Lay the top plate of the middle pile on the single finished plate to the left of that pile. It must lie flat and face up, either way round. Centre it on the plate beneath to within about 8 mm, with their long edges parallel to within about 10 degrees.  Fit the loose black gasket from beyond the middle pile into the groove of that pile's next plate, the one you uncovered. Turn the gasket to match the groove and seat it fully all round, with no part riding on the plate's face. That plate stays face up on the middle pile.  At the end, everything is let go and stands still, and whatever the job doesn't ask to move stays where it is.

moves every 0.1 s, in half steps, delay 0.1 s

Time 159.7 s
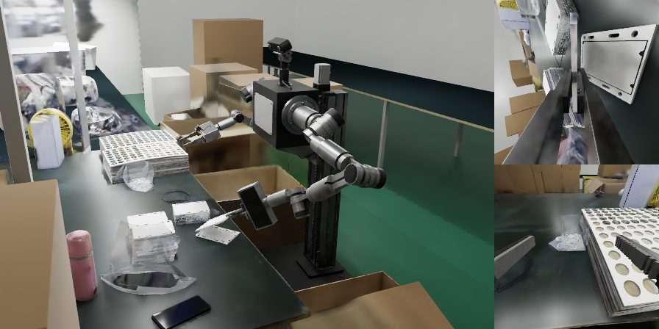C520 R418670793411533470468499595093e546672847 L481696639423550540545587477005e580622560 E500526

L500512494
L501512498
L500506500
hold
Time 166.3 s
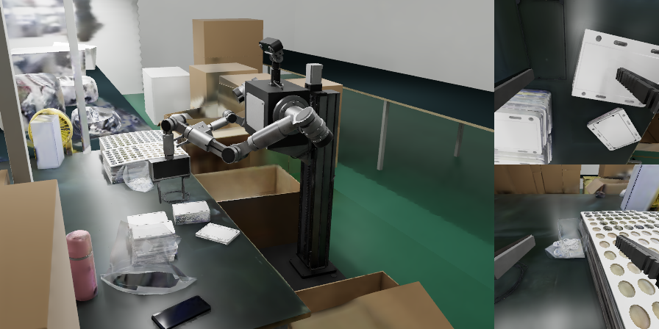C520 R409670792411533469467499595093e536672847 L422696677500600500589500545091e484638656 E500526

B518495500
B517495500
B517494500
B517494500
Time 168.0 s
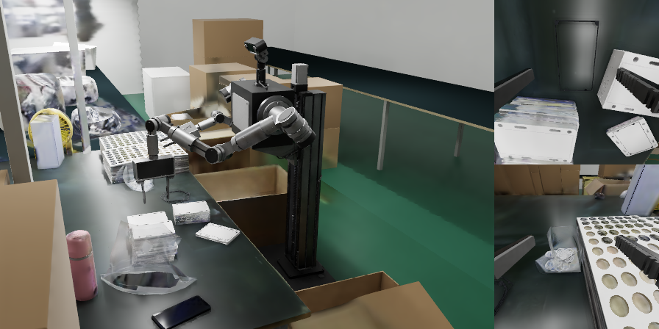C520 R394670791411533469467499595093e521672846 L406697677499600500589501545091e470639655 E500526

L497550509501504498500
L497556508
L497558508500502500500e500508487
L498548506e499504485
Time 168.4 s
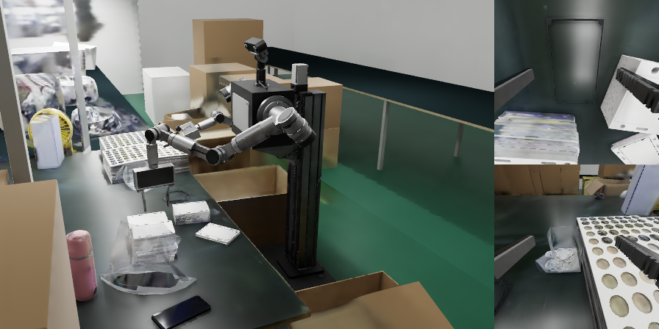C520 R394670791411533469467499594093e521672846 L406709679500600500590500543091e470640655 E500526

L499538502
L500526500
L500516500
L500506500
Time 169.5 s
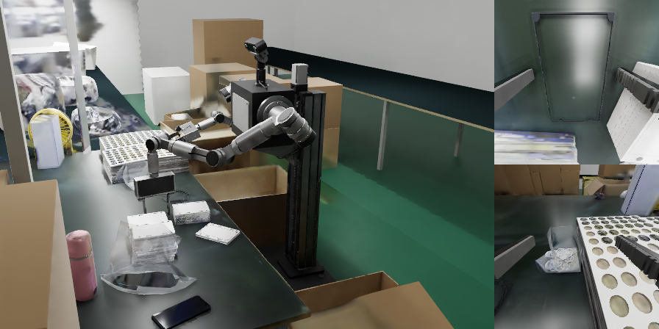C520 R394670791411533469467499594093e521672846 L406716679501600500590499544091e470641654 E500526

L500504500
L500506500
L498506499499502502500
L498504499e498500489
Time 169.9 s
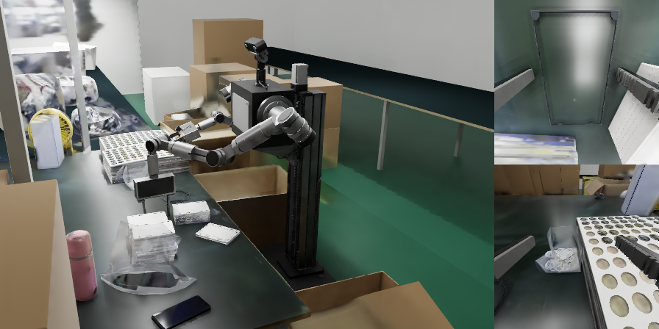C520 R394670791411533469467499594093e521672846 L406718679500600500590500543091e470641654 E500526

L500502500e497496491
hold
hold
hold
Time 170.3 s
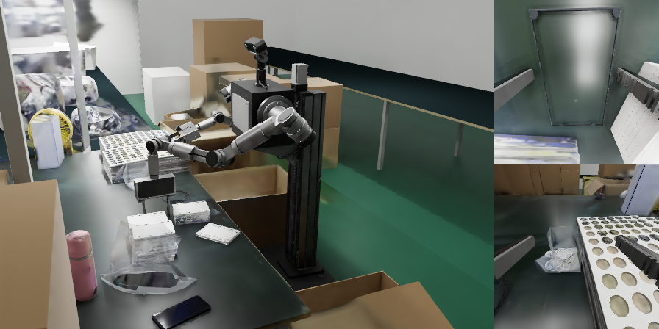C520 R394670791411533469467499594093e521672846 L405718679500600500591500542091e470642653 E500526

hold
hold
L501498498500500500479
L500500500500500500479
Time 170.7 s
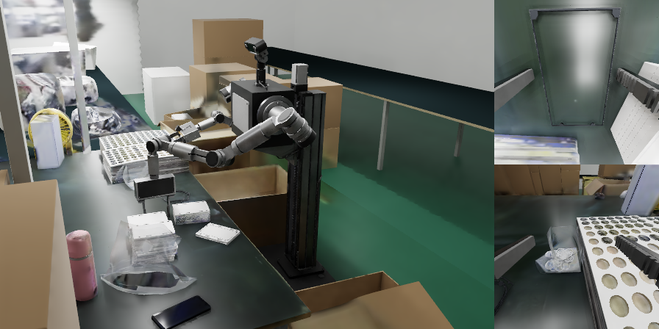C520 R394670791411533469467499594093e521672846 L405718679500600500591500542087e470642653 E500526

L500500500501500498488
hold
hold
hold
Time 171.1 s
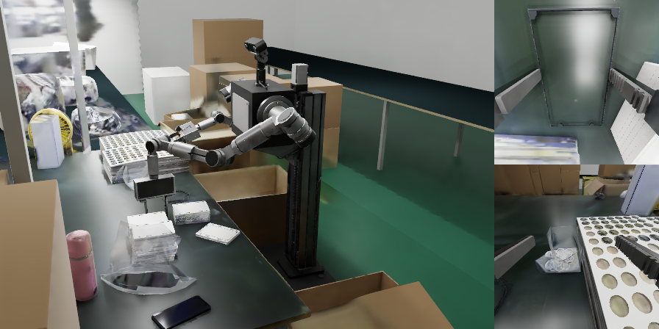C520 R394670791411533469467499594093e521672846 L405718679500600500590500543074e470641653 E500526

L500500500500500500506
hold
L502490501
L499478502
L497456503
L498438506
L506436506500512500500
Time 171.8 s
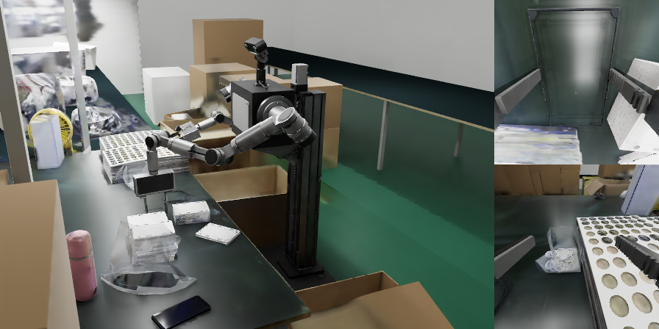C520 R394670791411533469467499594093e521672846 L405709679500600500591500542074e469640652 E500526

L515438505500526500500
L530462504500540500500e501518471
L540484501500552500500e508532463
L547494499500556500500
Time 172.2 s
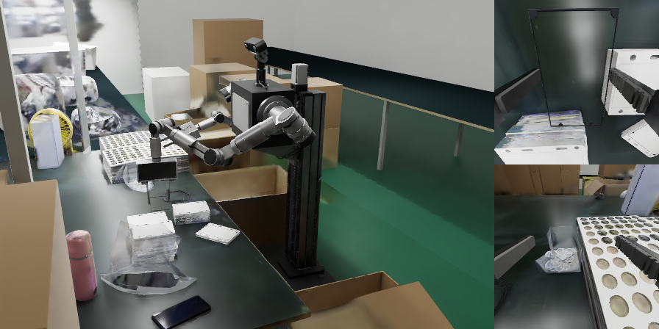C520 R394670791411533469467499595093e521672846 L410700681500600500598500519074e469640649 E500526

L549498500500558500500
L547500499501558498500
L546500501501558498500
L546500501500558500500
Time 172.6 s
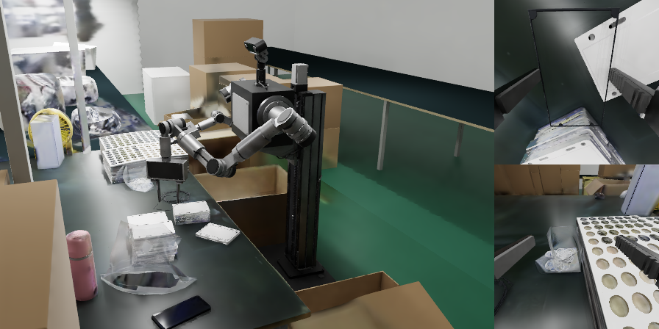C520 R394670791411533469467499595093e521672846 L420699681500600500597500474074e472647643 E500526

L546500503500558500500
L546502503500558500500
L546504503500558500500e519528494
L544504502500556500500e520530498
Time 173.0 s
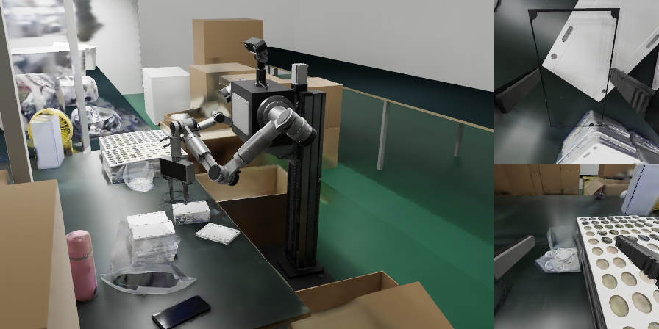C520 R394670791411533469467499595093e521672846 L431700681500600500570500429074e474653638 E500526

L544504502500554500500
L539504503500548500500
L533504503500540500500
L525504502500532500500e517522512
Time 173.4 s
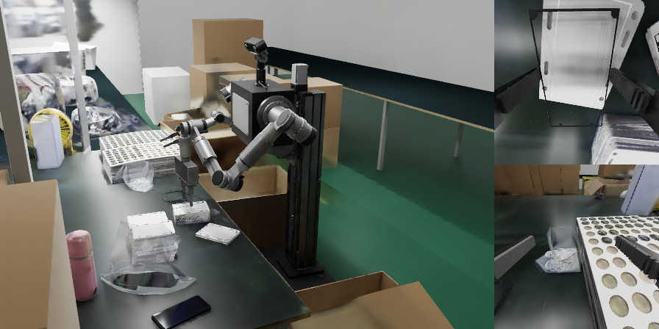C520 R394670791411533469467499595093e521672846 L439700682500600500543500410074e477657636 E500526

L519506500500526500500e520526522
L514512503500514500500
L506514502500506500500
L502508501
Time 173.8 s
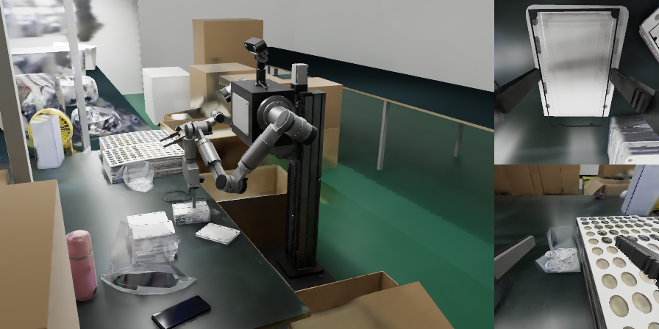C520 R394670791411533469467499595093e521672846 L443703682500600500527500404074e480661638 E500526

Le507506511
Le506506513
hold
hold
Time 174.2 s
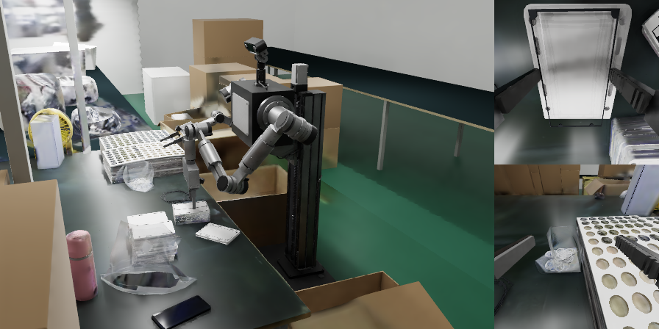C520 R394670791411533469467499595093e521672846 L443703682500600500527500404074e481662639 E500526

hold
L503502499
hold
L501502498
L501504498e514512522
L502504501e516516527
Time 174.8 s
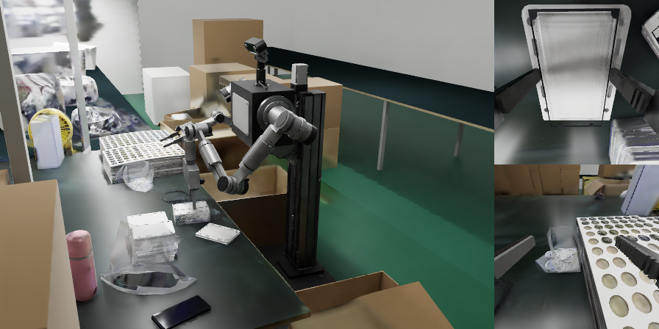C520 R394670791411533469467499595093e521672846 L443704682500600500527500404074e482662639 E500526

L504504501
hold
L501502498
L501504498e511510518
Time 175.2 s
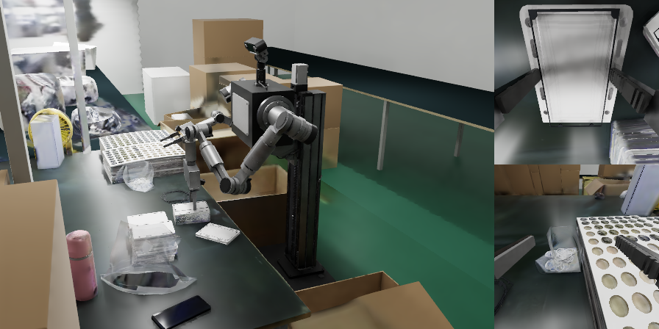C520 R394670791411533469467499595093e521672846 L443705682500600500527500404074e484665642 E500526

L502504501e514512522
L504504501
L501504498500502500500
hold
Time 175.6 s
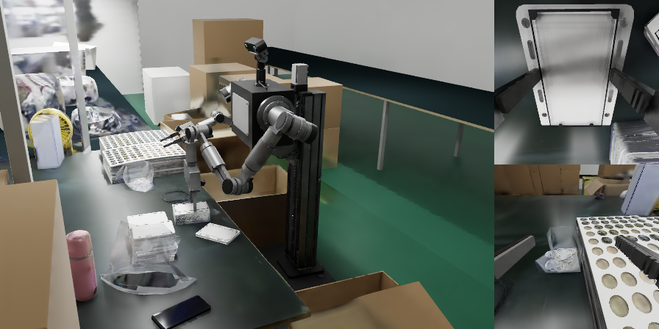C520 R394670791411533469467499595093e521672846 L444705682500600500527500404074e486666644 E500526

Le505502510
Le504502512
hold
hold
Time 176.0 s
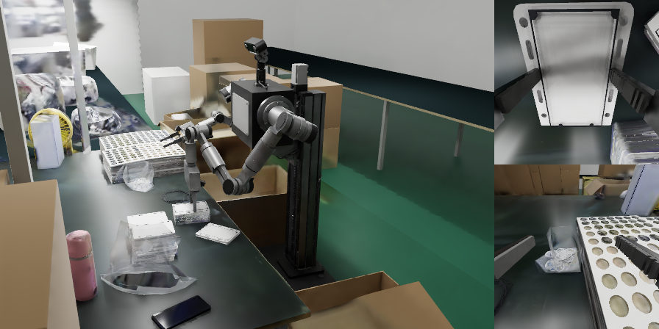C520 R394670791411533469467499595093e521672846 L443706682500600500526500403074e486667644 E500526

hold
L500498500500500500514
L500498500500500500509
hold
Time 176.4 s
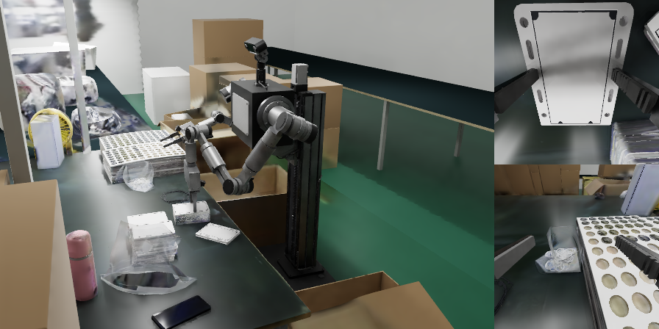C520 R394670791411533469467499595093e521672846 L443706682500600500526500403083e486667645 E500526

hold
hold
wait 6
L500488500
L500476500
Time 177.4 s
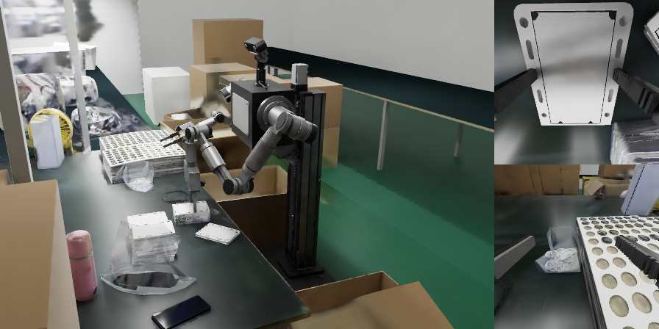C520 R394670791411533469467499595093e521672846 L444705681500600500526500403084e486666645 E500526

L500460500
L500446500
L499458502
L499474502
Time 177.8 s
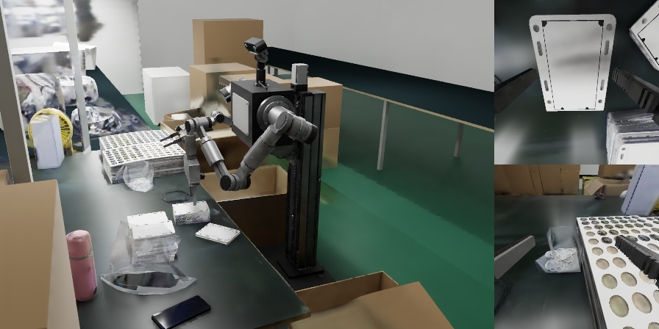C520 R394670791411533469467499595093e521672846 L443697681500600500526500403084e483663647 E500526

L500488500
hold
hold
hold
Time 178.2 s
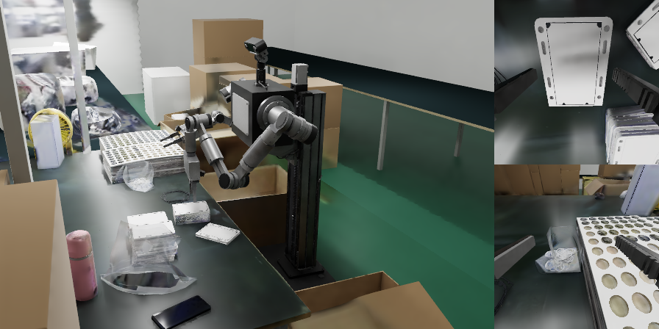C520 R394670791411533469467499595093e521672846 L443695682500600500526500403084e482662648 E500526

hold
hold
hold
hold
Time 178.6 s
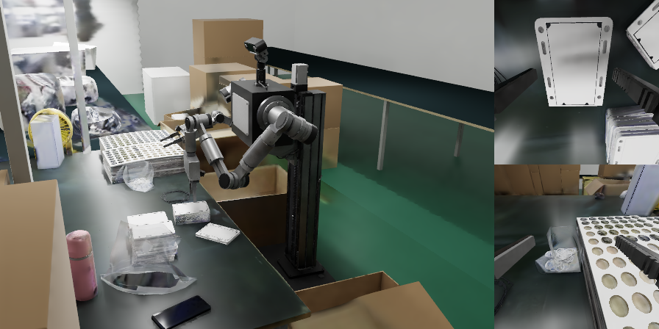C520 R394670791411533469467499595093e521672846 L443695682500600500526500403084e482662648 E500526

hold
hold
hold
hold
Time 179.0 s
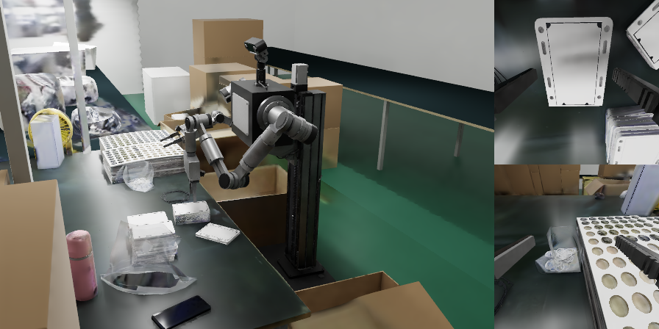C520 R394670791411533469467499595093e521672846 L443695682500600500526500403084e482662648 E500526

hold
hold
hold
hold
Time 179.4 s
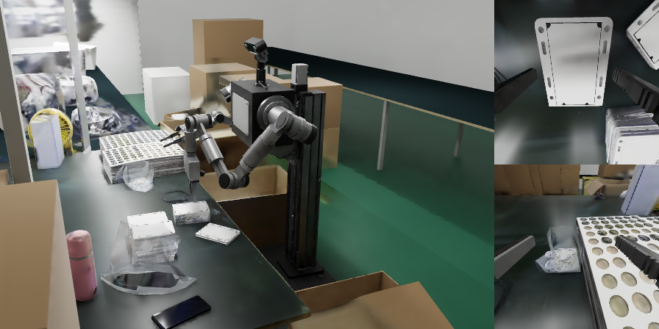C520 R394670791411533469467499595093e521672846 L443695682500600500526500403084e482662648 E500526

done
